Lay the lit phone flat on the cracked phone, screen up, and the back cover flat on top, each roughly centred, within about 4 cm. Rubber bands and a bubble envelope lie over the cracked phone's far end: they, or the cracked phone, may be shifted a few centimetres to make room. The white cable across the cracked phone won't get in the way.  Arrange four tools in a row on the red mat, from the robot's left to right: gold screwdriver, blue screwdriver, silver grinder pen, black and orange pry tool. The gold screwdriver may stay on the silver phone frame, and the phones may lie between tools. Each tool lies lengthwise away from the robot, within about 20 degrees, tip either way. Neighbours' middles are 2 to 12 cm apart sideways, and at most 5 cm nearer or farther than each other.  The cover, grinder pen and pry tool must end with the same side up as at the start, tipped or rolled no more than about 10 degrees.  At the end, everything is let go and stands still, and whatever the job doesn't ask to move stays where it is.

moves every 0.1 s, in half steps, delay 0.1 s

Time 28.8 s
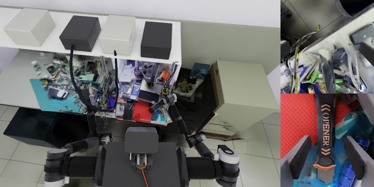C559 R528810400478594526576500564038e591779316 L397797383499600498425501567082e425775318

R498504501
R498504501
R498504501
R498504501
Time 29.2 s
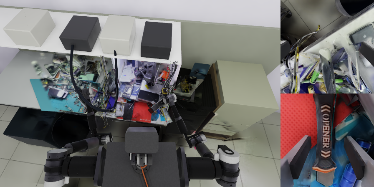C559 R528811400478594526576501564038e591779316 L397797383499600498425501567082e425775318

R498504501
R498504501
R498504501
R500504500
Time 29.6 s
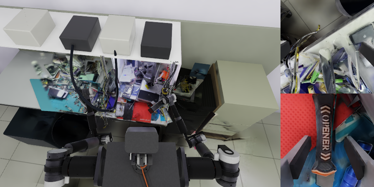C559 R528811400478594526576501564038e591779316 L397797383499600498425501567082e425775318

R498504501
hold
hold
hold
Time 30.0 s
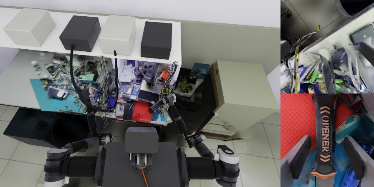C559 R528812401478594526576500565038e591779316 L397797383499600498425501567082e425775318

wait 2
R500500500500500500482
R500500500500500500482
R500500500500500500492
R500500500500498500492
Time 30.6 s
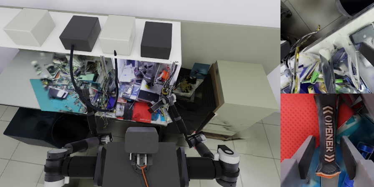C559 R527812401478594526576501565028e591779316 L397797383499600498425501567082e425775318

R502500499500500500492
R498492494
R495484489
R493476483
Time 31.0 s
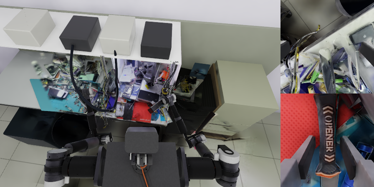C559 R527810400478594526576500565028e591779316 L397797383499600498425501567082e425775318

R491472477
R494484487
R498496497
hold
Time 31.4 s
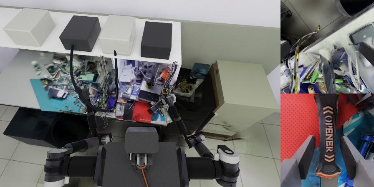C559 R526807397478594526576500565028e590779315 L397797383499600498425501567082e425775318

hold
R497500499500506500490
R493500497500512500490
R487502495500520500490
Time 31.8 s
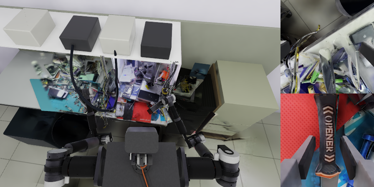C559 R526807396479594526579500561028e588779314 L397797383499600498425501567082e425775318

R483502492500528500490
R479502490500532500490
R476502490500534500490
R483502492498520501490
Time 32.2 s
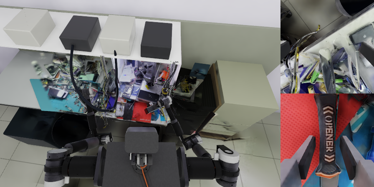C559 R522808395487594531592500540028e582780312 L397797383499600498425501567082e425775318

R485502493498518501490
R487502495500526500490
R483502492500522500490e489496502
R485502493500520500490e495496506
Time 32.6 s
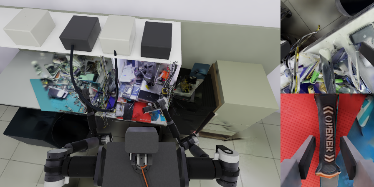C559 R519809393492595531597500525028e577779310 L397797383499600498425501567082e425775318

R489500495502520499490
R487500495500518500490
R489502495500514500490
R491502497500514500490e498496508
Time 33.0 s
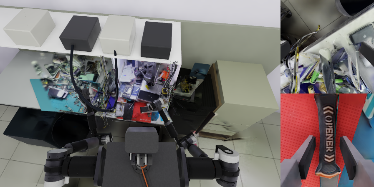C559 R517809393496594533599500511028e575779311 L397797383499600498425501567082e425775318

R492502496500514500490e504494512
R494500499500512500490
R493502497500512500490
R492502496500510500490
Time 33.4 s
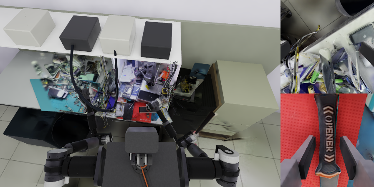C559 R515810392500594534600500501028e574778312 L397797383499600498425501567082e425775318

R493500497500508500490e506496513
R494502499e514496517
R498502501502502499490
R500504500500504500490
